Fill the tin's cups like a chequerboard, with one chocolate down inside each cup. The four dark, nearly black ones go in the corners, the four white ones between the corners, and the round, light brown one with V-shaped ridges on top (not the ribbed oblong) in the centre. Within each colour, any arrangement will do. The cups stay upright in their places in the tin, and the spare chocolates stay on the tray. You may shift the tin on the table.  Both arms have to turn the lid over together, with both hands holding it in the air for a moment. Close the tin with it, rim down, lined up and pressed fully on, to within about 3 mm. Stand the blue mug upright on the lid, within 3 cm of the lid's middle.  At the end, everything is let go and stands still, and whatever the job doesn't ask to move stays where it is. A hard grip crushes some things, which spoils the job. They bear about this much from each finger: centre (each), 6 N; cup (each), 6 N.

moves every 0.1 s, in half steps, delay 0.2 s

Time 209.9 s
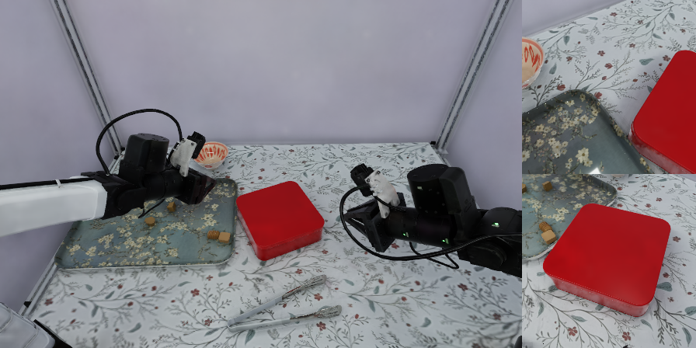C541 R543622352440551561572501570009 L463626389546553572585499447058

L364520593483460509514
L364520593483460509509
L370516590485464509513
L376514584487464509508
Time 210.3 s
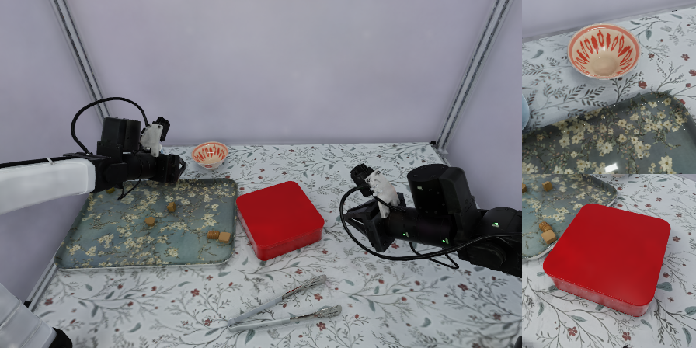C541 R543622352440551561572501570009 L440628405527558577595497469074

L393512569487470509510
L410510556488474507505
L431508542490480507506
L444506532490482507500
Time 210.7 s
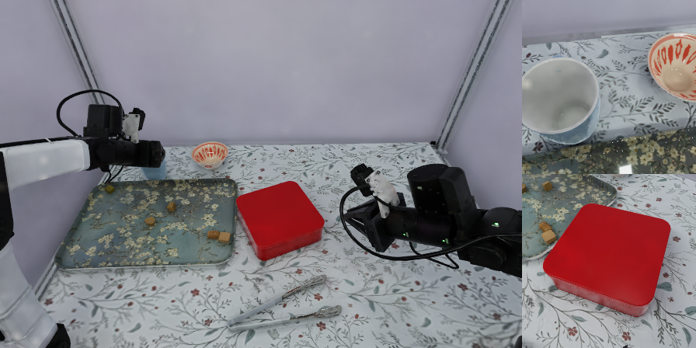C541 R543622352440551561572501570009 L421630418512562578599497487088

L465506518492488507500
L479506509492492505500
L488504501494496506500
L492502499496496506500
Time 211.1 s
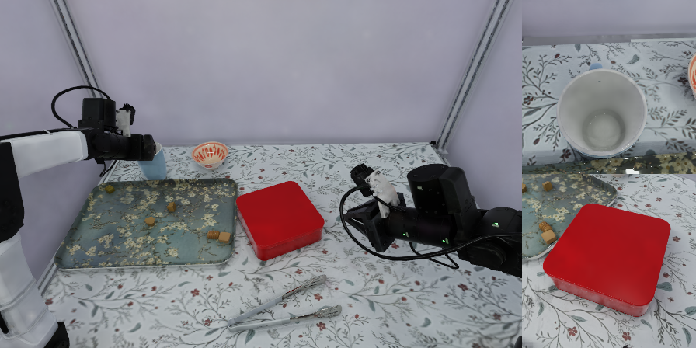C541 R543622352440551561572501570009 L414630424506563577600498494091

L492500501496498506500
L492500501496498506500
L494500502
L496500502
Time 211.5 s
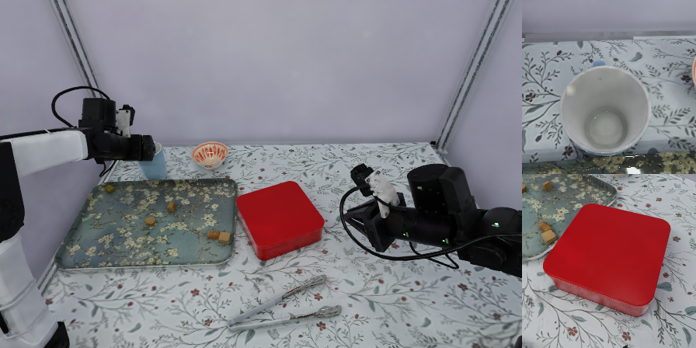C541 R543622352440551561572501570009 L413631424505565576600498495091

L496504498
L498502498
L500502500
hold
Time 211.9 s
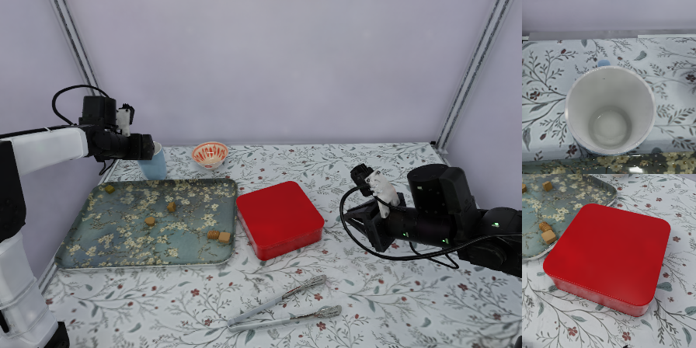C541 R543622352440551561572501570009 L412631424503566575600500496092

hold
hold
R481516519485500487500 L499512514
R461532540472500472500 L498526528
